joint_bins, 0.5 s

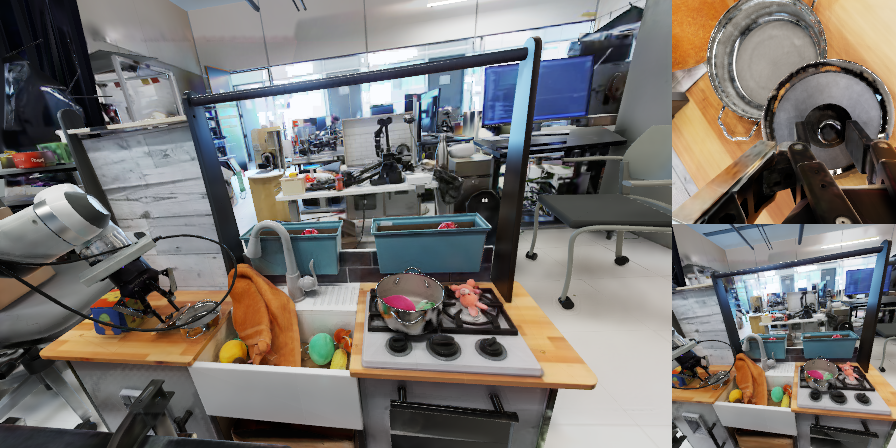R joints 23 68 -3 -76 -30 132 -7, 643 159 36, 2 -44 -90, -78 56 -29, 34. Camera 190 -370 423, 92 19 -35, 16 -98 -11

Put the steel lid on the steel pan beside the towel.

128 127 128 127 128 128 128 98
